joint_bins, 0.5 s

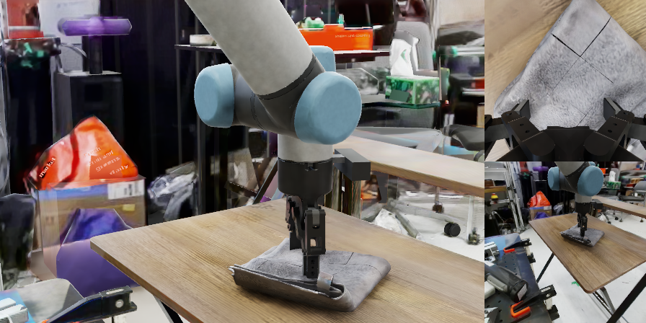R joints -177 -50 99 -140 -90 25, 622 168 20, 0 0 -100, -38 -93 0, 85. Camera 126 -538 362, 48 85 -22, 87 -49 0

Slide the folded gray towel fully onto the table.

136 134 117 134 128 136 255
